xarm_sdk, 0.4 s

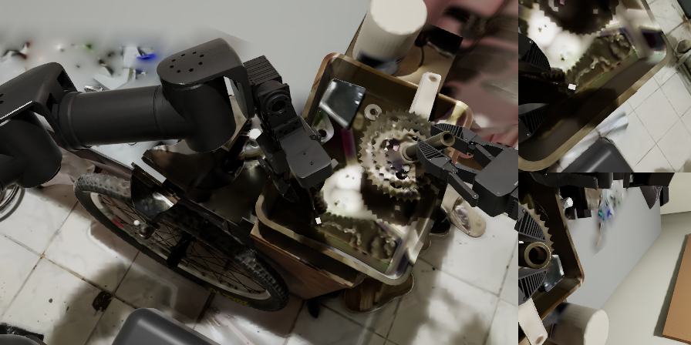R 581 -226 958, 34 84 -41, 93 -37 1, 29. L 455 -83 848, -17 -43 -88, -81 57 -13, 35. Camera 233 -100 1569, 28 13 -95, 46 -89 1
right.set_servo_cartesian([581.4, -225.7, 958.2, 178.3, -65.6, 69.8])
right.set_gripper_position(262)
left.set_servo_cartesian([455.1, -83.0, 847.8, -171.9, -26.7, -129.0])
left.set_gripper_position(314)

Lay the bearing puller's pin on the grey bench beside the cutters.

right.set_servo_cartesian([581.5, -225.5, 958.5, 178.4, -65.5, 69.7])
right.set_gripper_position(0)
left.set_servo_cartesian([449.7, -98.4, 821.9, -172.2, -26.7, -128.8])
left.set_gripper_position(307)
